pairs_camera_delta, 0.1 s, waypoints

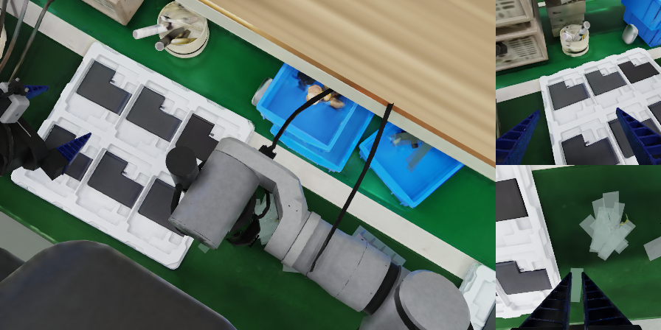R -39 96 992, 0 17 99, 81 58 -10, 16. L -287 -82 964, 60 -44 67, 68 72 -13, 103. Camera 1038, 0 -18 -98

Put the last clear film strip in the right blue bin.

R: position x=+7 y=-6 z=-5 rotation rx=-0.2 ry=+0.1 rz=-0.1 grip=-16
